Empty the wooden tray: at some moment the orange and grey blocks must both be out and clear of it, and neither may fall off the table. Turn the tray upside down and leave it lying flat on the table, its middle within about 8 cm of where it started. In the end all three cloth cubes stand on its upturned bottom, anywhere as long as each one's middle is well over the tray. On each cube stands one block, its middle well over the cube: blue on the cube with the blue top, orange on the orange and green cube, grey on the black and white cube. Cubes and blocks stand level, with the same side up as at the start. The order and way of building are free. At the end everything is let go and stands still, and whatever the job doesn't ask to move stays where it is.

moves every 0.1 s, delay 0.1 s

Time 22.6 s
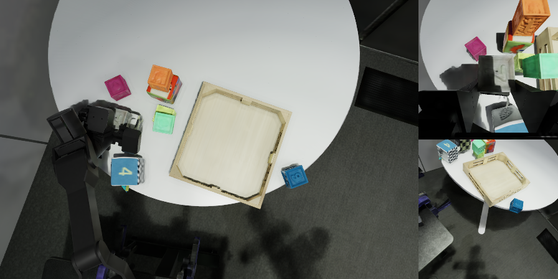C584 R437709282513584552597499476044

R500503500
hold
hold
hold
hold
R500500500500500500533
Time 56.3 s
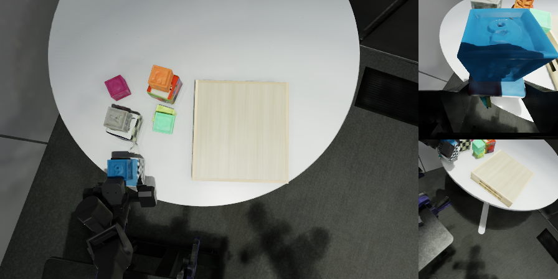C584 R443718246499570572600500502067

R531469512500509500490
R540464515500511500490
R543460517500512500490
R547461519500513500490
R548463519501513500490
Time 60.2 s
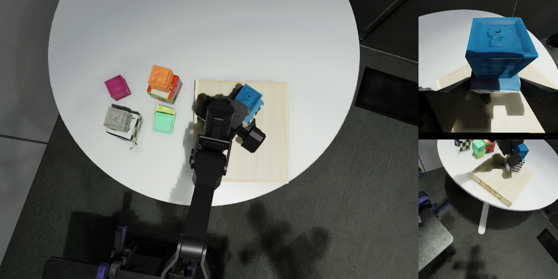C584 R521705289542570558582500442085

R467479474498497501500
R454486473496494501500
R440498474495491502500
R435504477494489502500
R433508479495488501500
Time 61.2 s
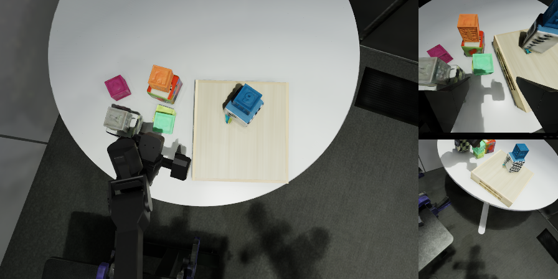C584 R463703267519577561596497473085

R437509496498493502500
R443508503498497502500
R455505510498501502500
R465504514498504502500
R479503512499504502500
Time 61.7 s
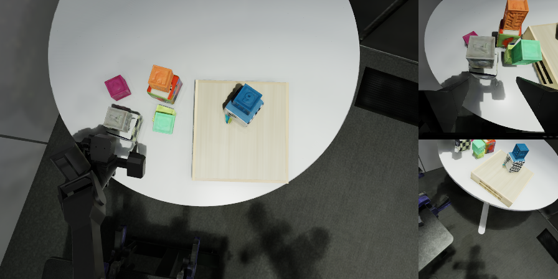C584 R439707268514579560598499479085

R486501510499504502500
R494502505
R498501502
hold
hold
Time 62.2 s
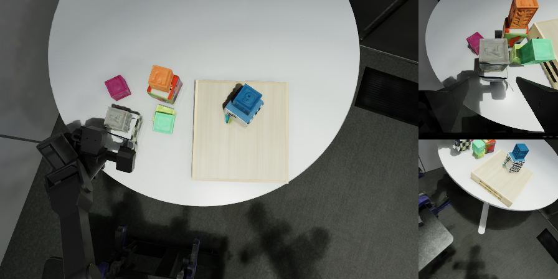C584 R434708272516580558597500474085

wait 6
R501505504
R503512509
R504519514
R504523517
R502522516
R503519514
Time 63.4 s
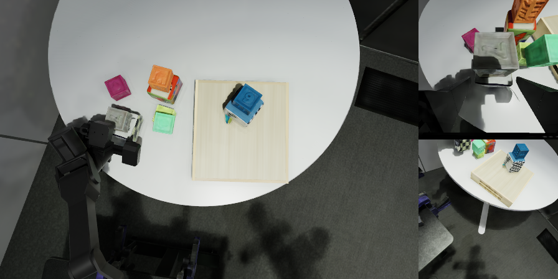C584 R436716277516580557596500474085

R501514510
R501509507
R500504503
hold
hold
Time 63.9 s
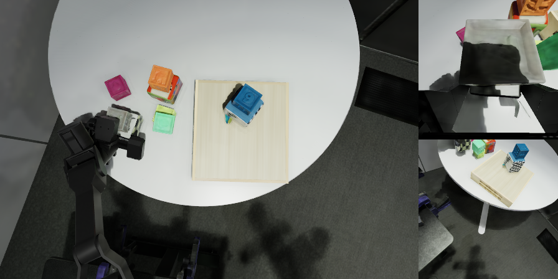C584 R437722280516580557597500474085

hold
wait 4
R500500500500500499464
R500500501501500500465
R500500500501500500478
R500500499500500500485
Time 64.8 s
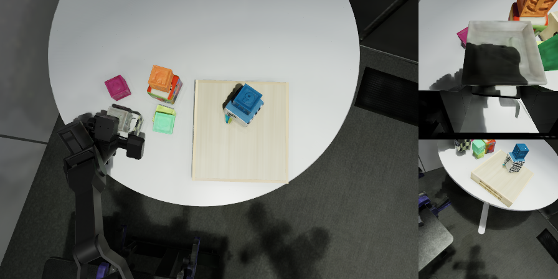C584 R437722281516580558597500474066

R501500500500500500485
R501500501500500500485
hold
hold
hold
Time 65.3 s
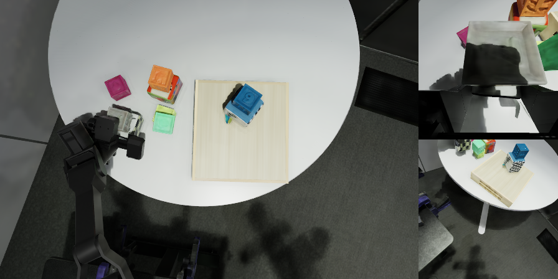C584 R437721280516580558597500474066

hold
R501493499
R501486498
R502477496
R503471496
R506463495
R509458494
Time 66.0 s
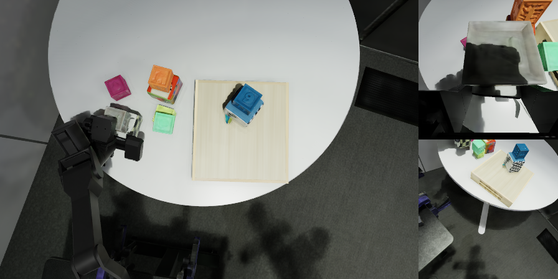C584 R438710279516580557597500474066

R515450493500501500490
R519447491500502500490
R531453490501504499490
R542460490501506499490
R552473490500509500490
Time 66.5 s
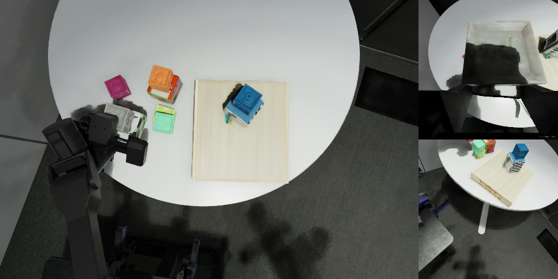C584 R448689276518580557595500470066

R556479490500510500490
R557485491500511500490
R558489491499511500490
R559492491500512500490
R559494491500512500490
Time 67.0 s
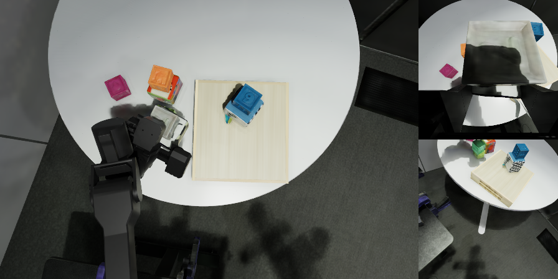C584 R476679271528580553588500453066

R560496491500512500490
R559497492500512500490
R560500491500512500490
R559502492500512500490
R559507493500512500490
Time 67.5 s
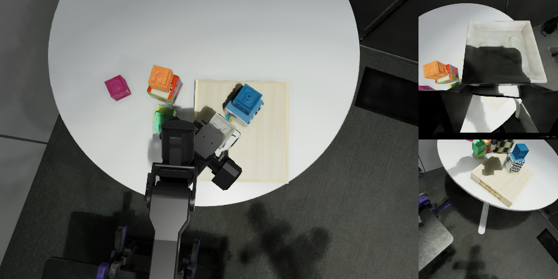C584 R509678267540580545575500434066

R558510493500512500490
R554520494500510500490
R550528496500508499490
R538538498500506499490
R528542499500504500490
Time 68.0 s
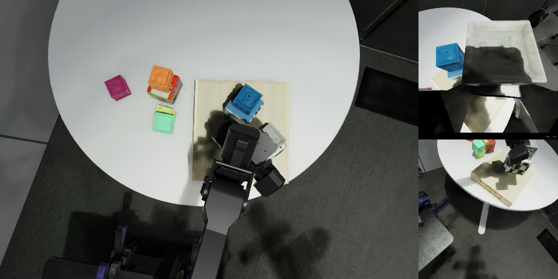C584 R535690264547580537563500422065

R518538500500502500490
R515533500500502500490
R508526501
R504522501
R500514500
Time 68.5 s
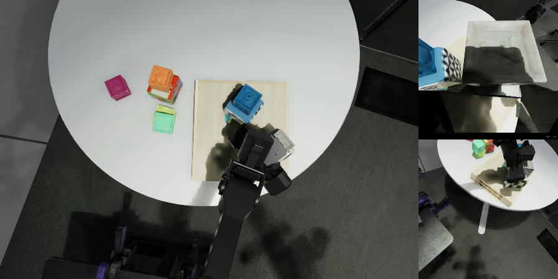C584 R541706263548580536561500420065

R500509500
R500504500
hold
hold
hold
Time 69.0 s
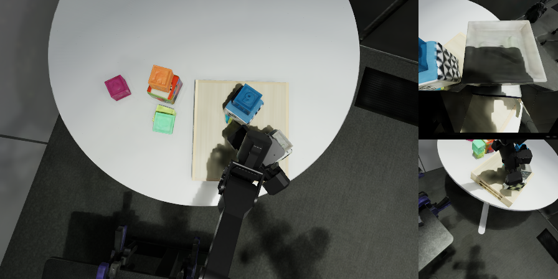C584 R541708264548580536561500420065

hold
R500500500500500500522
R500500500500500500522
R500500500500500500517
hold
hold
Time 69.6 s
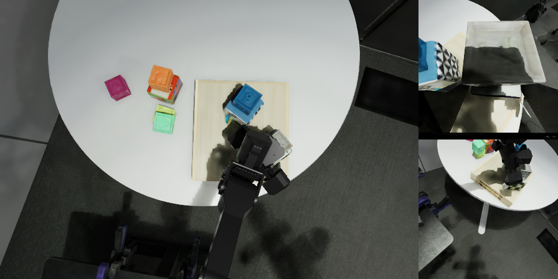C584 R541708263548580536561500420086

hold
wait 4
R496493497
R492487494
R485477490
R480470487
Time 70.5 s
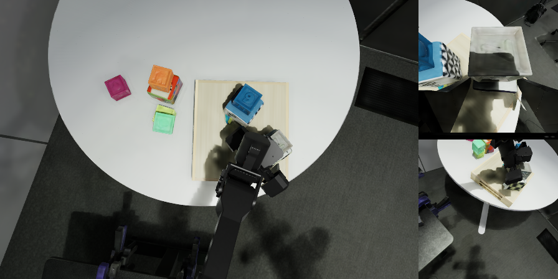C584 R539704262548580537561500421086

R463474491501494499500
R448480497501489499500
R436490509503483497500
R434496516504480496500
R434500524506478495500
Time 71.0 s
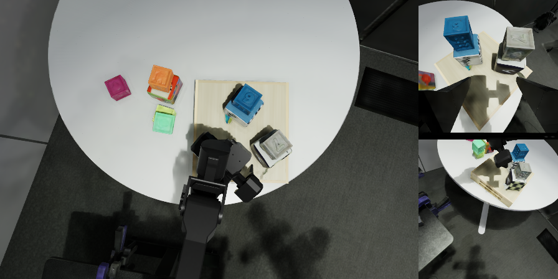C584 R513695262542577549576500435086

R434498529508477494500
R438502535507479495500
R442508540505482497500
R448514545503486499500
R452517547502488499500
